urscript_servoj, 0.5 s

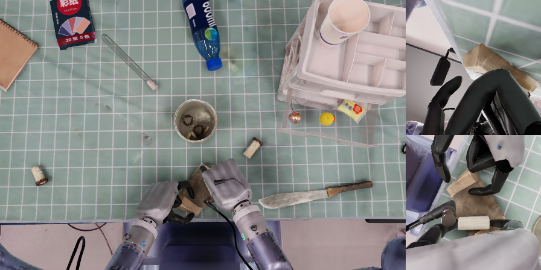R joints 52 -101 0 -107 -33 73 -56, 303 -36 36, -17 35 -92, 90 43 -1, 49, tips 0 91 125, -12 131 146, -13 78 80, -33 85 79, -50 86 72. L joints -59 -103 -5 -114 14 78 22, 253 15 33, -16 -84 -52, 94 2 -33, 36, tips 15 93 121, 35 125 144, 29 86 80, 43 86 70, 61 88 61. Camera 347 -27 801, 11 2 -99, 3 -100 -2
servoj([0.9023, -1.7602, -0.0020, -1.8756, -0.5711, 1.2709, -0.9854]) # right
rq_move(136) # right
set_thumb([0.000, 0.091, 0.125]) # right
set_index([-0.012, 0.131, 0.146]) # right
set_middle([-0.013, 0.078, 0.080]) # right
set_ring([-0.033, 0.085, 0.079]) # right
set_little([-0.050, 0.086, 0.072]) # right
servoj([-1.0218, -1.8056, -0.0805, -1.9926, 0.2415, 1.3542, 0.3813]) # left
rq_move(165) # left
set_thumb([0.015, 0.093, 0.121]) # left
set_index([0.035, 0.125, 0.144]) # left
set_middle([0.029, 0.086, 0.080]) # left
set_ring([0.043, 0.086, 0.070]) # left
set_little([0.061, 0.088, 0.061]) # left

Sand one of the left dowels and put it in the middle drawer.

servoj([0.8955, -1.7500, -0.0049, -1.8678, -0.5730, 1.2778, -0.9866]) # right
rq_move(255) # right
set_thumb([0.000, 0.090, 0.126]) # right
set_index([-0.012, 0.130, 0.146]) # right
servoj([-1.0236, -1.8066, -0.0796, -1.9908, 0.2182, 1.3494, 0.3882]) # left
rq_move(148) # left
set_thumb([0.015, 0.093, 0.120]) # left
set_index([0.035, 0.124, 0.144]) # left
